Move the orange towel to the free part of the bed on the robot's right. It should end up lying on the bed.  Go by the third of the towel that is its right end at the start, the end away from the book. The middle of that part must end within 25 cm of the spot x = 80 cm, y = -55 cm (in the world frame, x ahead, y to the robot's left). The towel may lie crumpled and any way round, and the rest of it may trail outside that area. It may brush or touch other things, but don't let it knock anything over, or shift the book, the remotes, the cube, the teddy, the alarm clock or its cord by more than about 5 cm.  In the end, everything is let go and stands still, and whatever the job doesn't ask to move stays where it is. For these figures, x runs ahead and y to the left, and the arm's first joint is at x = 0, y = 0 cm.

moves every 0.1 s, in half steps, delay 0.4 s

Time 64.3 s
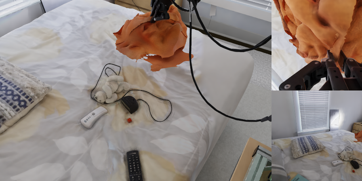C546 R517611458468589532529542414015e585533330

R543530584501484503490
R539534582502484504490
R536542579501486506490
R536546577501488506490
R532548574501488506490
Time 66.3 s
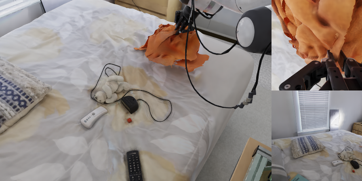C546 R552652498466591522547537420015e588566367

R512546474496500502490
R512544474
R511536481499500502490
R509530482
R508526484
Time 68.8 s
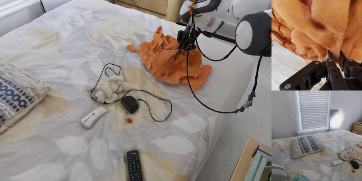C546 R558675490468594514548529417014e590571370

R499496502
R498496503
R498498503
hold
hold
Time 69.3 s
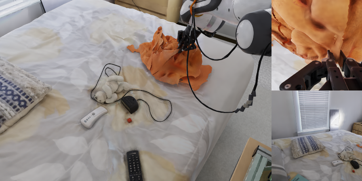C546 R558674489467594514548529417014e590570369

R499500502500500500540
R499500502500500500540
R499500502500500500540
R499504502500500500540
R500508500498500499531
R501512498498500499522
R501512498498500499513
R501512498
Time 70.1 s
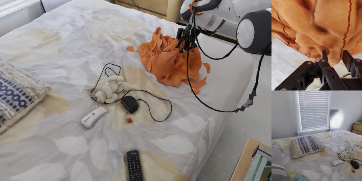C546 R558673490467593514548530418034e590569369

R501510498
R501508498
R502504501
hold
hold
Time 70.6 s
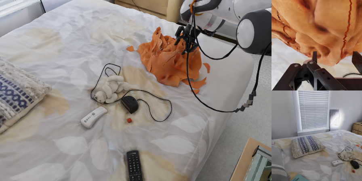C546 R557673489467593514548530418065e590569369

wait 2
R507480500
R514462497
R524432492
R533408483
R540388476
R544380467
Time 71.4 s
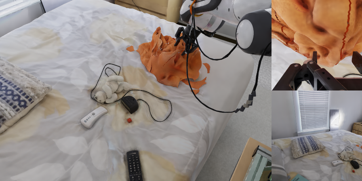C546 R558673489467593514548529417065e590569369

R545386461
R546398456
R535434458495500497500
R524466463496500495500
R517492468496500495500
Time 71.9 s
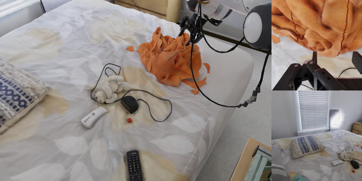C546 R562657491466593516548531418065e592563366

R513504470496500495500
R512504474496500495500
R512500479496500495500
R508494484
R505492489
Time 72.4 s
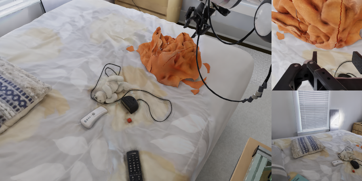C546 R565647488466593515548531418065e594557362

R503494492
R501496496
hold
hold
R498502503
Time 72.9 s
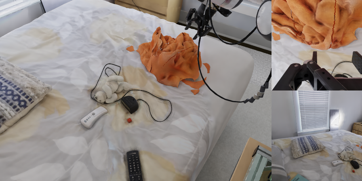C546 R567647486468594514549529418065e594555360

R498502503
hold
R501502503
R499502504
R499502504
R499502504
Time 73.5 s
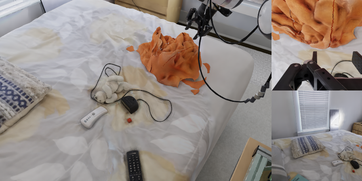C546 R567646485468594514548529417065e594554360

R499502504
R499502504
R499502504
R499502504
R499502504
R499502504
R499502504
R499500504
R499500504
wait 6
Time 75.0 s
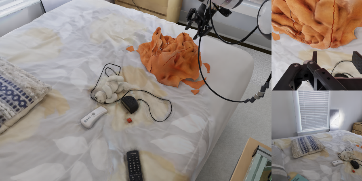C546 R567647485468594514548529417065e594555360

hold
hold
hold
hold
hold
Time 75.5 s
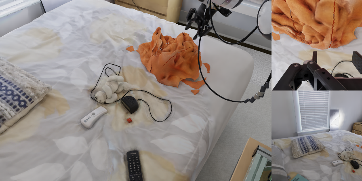C546 R567647485468594514548529417065e594555360

done
